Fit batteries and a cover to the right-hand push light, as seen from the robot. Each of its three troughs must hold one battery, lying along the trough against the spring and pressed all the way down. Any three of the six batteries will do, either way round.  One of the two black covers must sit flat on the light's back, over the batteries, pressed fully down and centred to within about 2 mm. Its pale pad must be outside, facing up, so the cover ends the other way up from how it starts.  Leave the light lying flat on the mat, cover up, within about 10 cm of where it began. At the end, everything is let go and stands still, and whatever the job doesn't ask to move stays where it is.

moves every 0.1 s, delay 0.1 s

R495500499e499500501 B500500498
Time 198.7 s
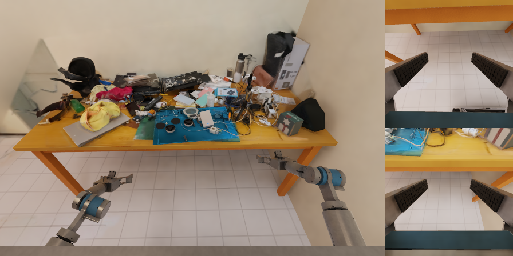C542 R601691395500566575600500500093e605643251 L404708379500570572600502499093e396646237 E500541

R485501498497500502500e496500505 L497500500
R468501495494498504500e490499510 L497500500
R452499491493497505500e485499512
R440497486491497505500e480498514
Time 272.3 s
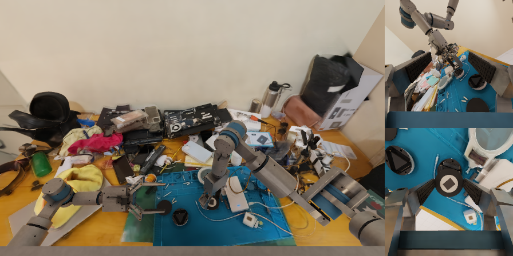C542 R519679328497600501577502563065e585618295 L477648319600499501501563422081e381639242 E500541

R501502500
R500501501
R499502502
R498502502e493504494
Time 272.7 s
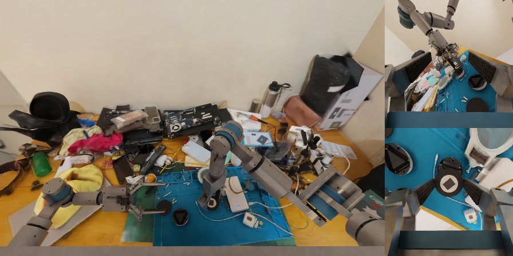C542 R519681327500600500577500563065e582618295 L477648319600499501501563422081e381639242 E500541

R499502502e493505493
R498503500
R498503501
R499502501
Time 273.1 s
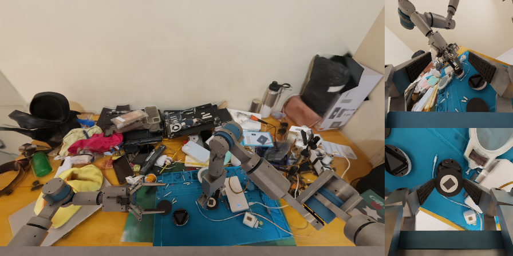C542 R518681328500600500577500563065e581619293 L477648319600499501501563422081e381639242 E500541

R499502501
R499502501
hold
Re496502497
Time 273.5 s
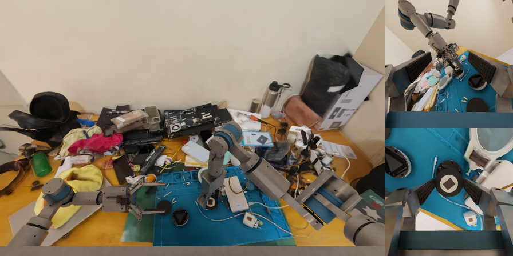C542 R518682329500600500577500563065e580619293 L477648319600499501501563423081e381639242 E500541

Re496502497
hold
hold
hold
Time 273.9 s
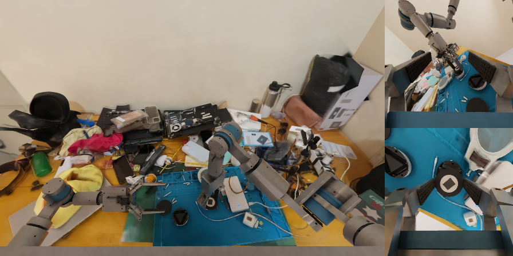C542 R518682329500600500577500564065e580619293 L477648319600499501501563423081e381639242 E500541

hold
hold
R497502503
R494504506
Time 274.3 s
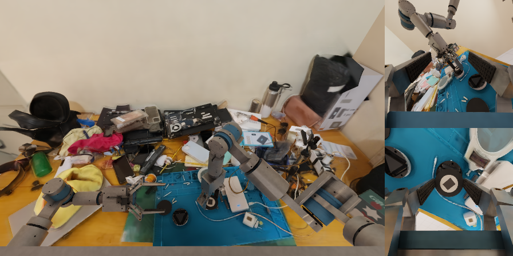C542 R518683329500600500577500563065e579619293 L477648319600499501501563423081e381639242 E500541

R494504507
R495503507
R496502505
R498503502
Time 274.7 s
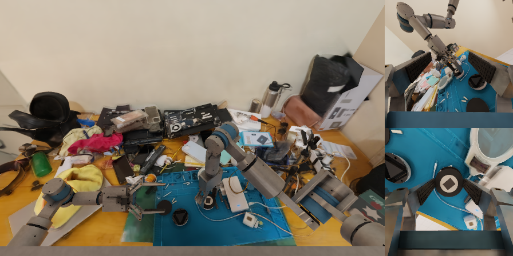C542 R516684331500600500578500563065e577618293 L477648319600499501501563423081e381639242 E500541

R499504501e496504495
R499504500e496504494
R499503499
R500501500501500500514
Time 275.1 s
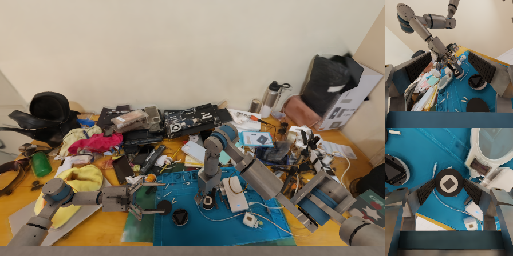C542 R515685332501600500577499563065e576619292 L477648319600499501501563423081e381639242 E500541

R500501500501500500512
R500500500500500500508
hold
hold
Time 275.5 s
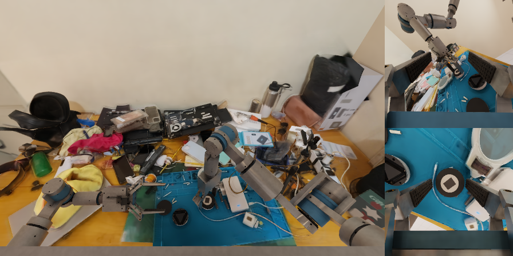C542 R515686332500600501577499564076e576619292 L477648319600499501501563423081e381639242 E500541

hold
R501495499
R501489499
R501486499
R501490499
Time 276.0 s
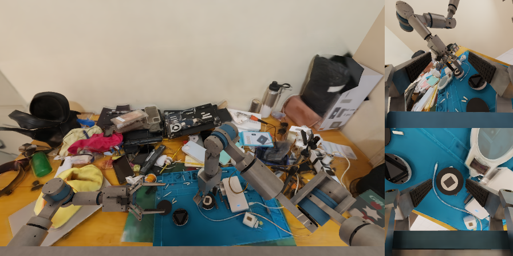C542 R515683331501600501577499564076e576619292 L477648319600499501501563423081e381639242 E500541

R500494500500500500463
R499495500500500500463
R500497500500500500475
R500499500500500500494
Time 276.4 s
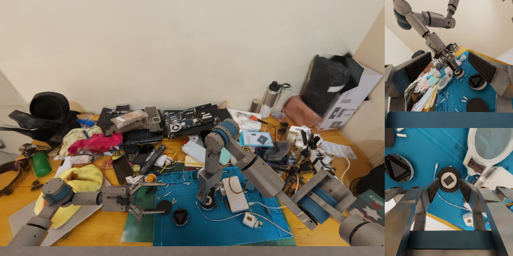C542 R516681331501600501577499564045e576618293 L477648319600499501501563423081e381639242 E500541

hold
hold
R500502500500500500477
R500504501500500500477
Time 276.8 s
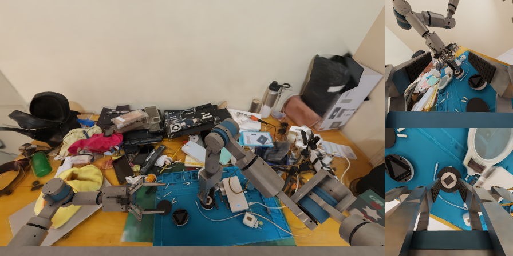C542 R516680331501600501577499564033e576618293 L477648319600499501501563423081e381639242 E500541

R499505501500500500486
R499506500
R500505500
R500504500
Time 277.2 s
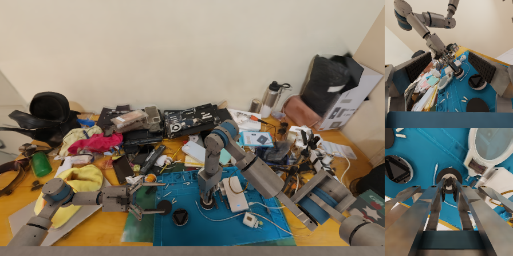C542 R515682332500600501577499563013e576618293 L477648319600499501501563423081e381639242 E500541

R500505500
R500504500
R500503500
R500503500
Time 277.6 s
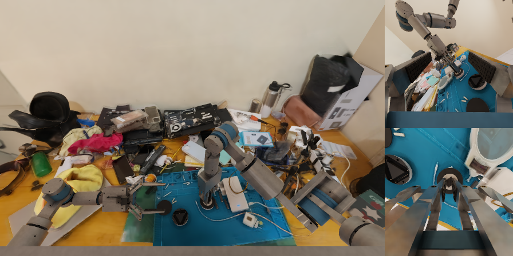C542 R515683332500600501577499563013e576619292 L477648319600499501501563423081e381639242 E500541

R500504500
R500503500e497503495
R499502500e497503496
R499503500
R500496500
